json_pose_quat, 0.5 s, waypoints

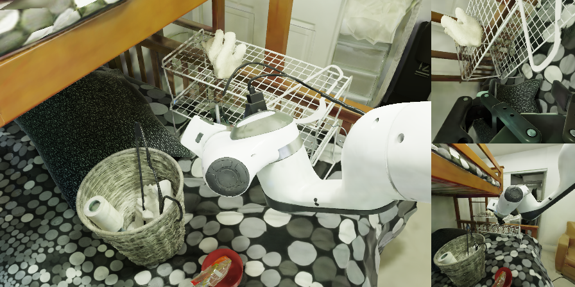R 655 237 399, 86 -19 -48, -51 -17 -84, 77. Camera 3 396 1000, 70 -15 -70, -21 -98 0
{"arm": {"position": [0.655, 0.237, 0.399], "rotation": [0.259, -0.627, 0.588, -0.439], "gripper": 0.077}}

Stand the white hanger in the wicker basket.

{"arm": {"position": [0.629, 0.231, 0.389], "rotation": [0.229, -0.666, 0.535, -0.467], "gripper": 0.076}}
